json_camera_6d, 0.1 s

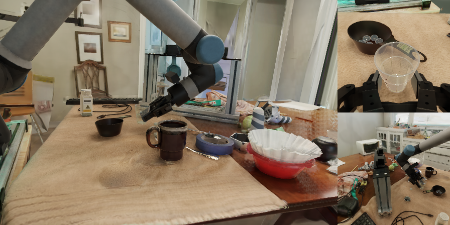R -78 9 735, -84 53 -6, -24 -27 93, 40. Camera 245, 5 -97 -24
{"arm": {"position": [-0.078, 0.009, 0.735], "rotation": [-0.482, -0.802, -0.353, -0.238, -0.268, 0.934], "gripper": 0.040}}

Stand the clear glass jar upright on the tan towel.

{"arm": {"position": [-0.080, 0.023, 0.741], "rotation": [-0.478, -0.814, -0.330, -0.234, -0.244, 0.941], "gripper": 0.025}}
